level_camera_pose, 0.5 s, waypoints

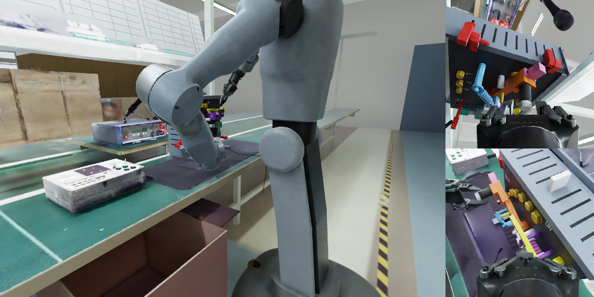R -8 69 1207, -46 86 -21, -45 -3 89, 0. L -106 125 1030, -19 -29 94, -21 -92 -33, 39. Camera 309, 0 24 97, 100 0 0
R498517552454586479455497589000 L473531508481471594479408467039

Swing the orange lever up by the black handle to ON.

R498517552453586479455497589000 L472531509480471594479408467000
